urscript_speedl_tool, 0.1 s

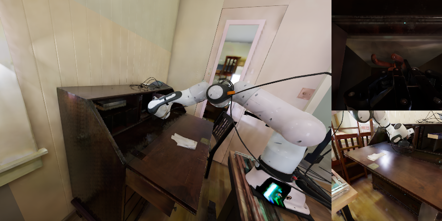R -170 390 958, -69 59 41, -49 3 -87, 10. Camera 419, 5 33 94, 99 -16 0

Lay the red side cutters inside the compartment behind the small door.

speedl(in_tool([0.007, 0.002, 0.028, 0.00, 0.00, 0.00]), a=5)
rq_move(255)
